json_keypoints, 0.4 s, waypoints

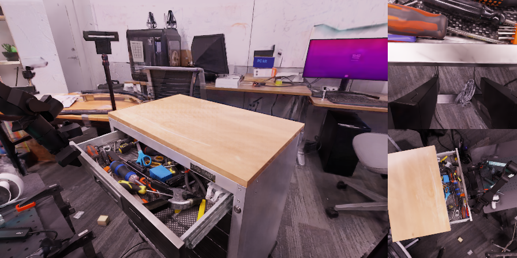R 235 210 -78, 40 5 -92, 14 -99 1, 42. Camera 198 -474 292, 58 70 -41, 77 -64 -1
{"arm": {"points": [187.3, 204.3, 32.2, 230.6, 240.8, -78.1, 239.4, 179.2, -77.4]}}

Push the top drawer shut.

{"arm": {"points": [205.6, 207.6, 33.4, 250.0, 244.6, -76.4, 259.0, 182.0, -75.6]}}
